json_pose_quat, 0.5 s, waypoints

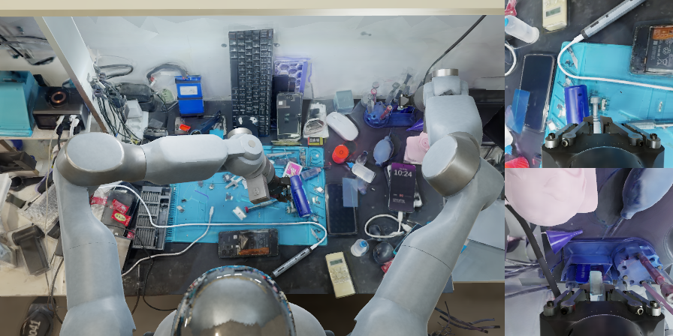R 712 -484 68, 45 0 -90, -2 100 0, 18. L 420 -129 37, -7 -42 -90, -15 90 -41, 11. Camera 14 -15 1269, 38 -1 -93, -1 -100 1
{"right": {"position": [0.712, -0.484, 0.068], "rotation": [0.229, -0.008, 0.973, 0.000], "gripper": 0.018}, "left": {"position": [0.420, -0.129, 0.037], "rotation": [0.051, 0.068, -0.973, 0.214], "gripper": 0.011}}

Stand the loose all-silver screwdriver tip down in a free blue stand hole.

{"right": {"position": [0.712, -0.483, 0.060], "rotation": [0.231, 0.000, 0.973, 0.005], "gripper": 0.003}, "left": {"position": [0.419, -0.133, 0.029], "rotation": [0.048, 0.074, -0.973, 0.214], "gripper": 0.010}}
